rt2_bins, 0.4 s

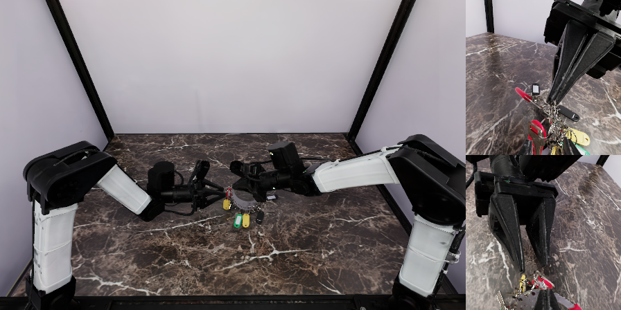R 313 -12 110, 24 84 -48, 96 -15 22, 2. L 310 39 87, 16 -97 -16, -96 -19 19, 24. Camera -171 2 656, 76 0 -65, -1 -100 0

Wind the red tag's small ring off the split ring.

0 126 129 126 124 156 128 255 124 130 126 128 128 128 188
